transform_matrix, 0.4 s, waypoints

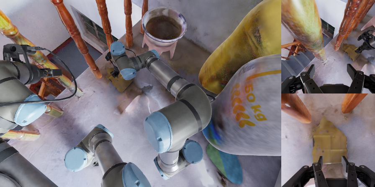R 533 86 123, 8 5 -100, 62 -79 1, 56. L 378 369 444, 49 0 -87, 1 -100 0, 88. Camera 71 5 992, 33 -6 -94, -6 -100 5
right matrix: 0.785 0.615 0.076 0.533 0.613 -0.788 0.049 0.086 0.091 0.008 -0.996 0.123; gripper: 0.056
left matrix: 0.869 0.012 0.494 0.378 0.012 -1.000 0.003 0.369 0.494 0.003 -0.869 0.444; gripper: 0.088

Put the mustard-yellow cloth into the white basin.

right matrix: 0.785 0.615 0.075 0.535 0.613 -0.788 0.050 0.089 0.090 0.006 -0.996 0.093; gripper: 0.052
